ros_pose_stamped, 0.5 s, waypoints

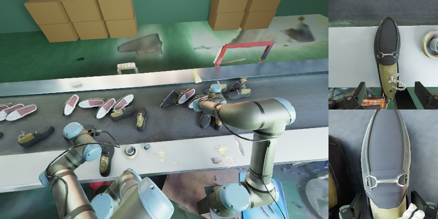R 634 -397 -6, 0 1 -100, 46 89 0, 87. L 276 406 140, 0 0 -100, 0 -100 0, 87. Camera -69 3 978, 63 -2 -78, -8 -100 -3
right_pose: {position: {x: 0.6343, y: -0.3969, z: -0.0058}, orientation: {x: -0.239, y: -0.971, z: -0.002, w: 0.001}}
right_gripper: {position: 0.0868}
left_pose: {position: {x: 0.2759, y: 0.4058, z: 0.1402}, orientation: {x: 1.000, y: 0.001, z: -0.001, w: 0.002}}
left_gripper: {position: 0.0874}

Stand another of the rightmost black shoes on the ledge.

right_pose: {position: {x: 0.6336, y: -0.3961, z: 0.0001}, orientation: {x: -0.240, y: -0.971, z: -0.003, w: 0.000}}
right_gripper: {position: 0.0317}
left_pose: {position: {x: 0.2761, y: 0.4057, z: 0.1411}, orientation: {x: 1.000, y: -0.002, z: -0.002, w: 0.003}}
